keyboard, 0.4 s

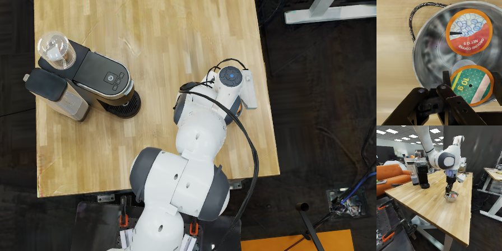R 123 1411 371, 0 100 -1, 12 -1 -99, 51. Camera 1471, 0 98 21, 100 0 0

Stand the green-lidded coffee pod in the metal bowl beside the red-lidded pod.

> f4 x40
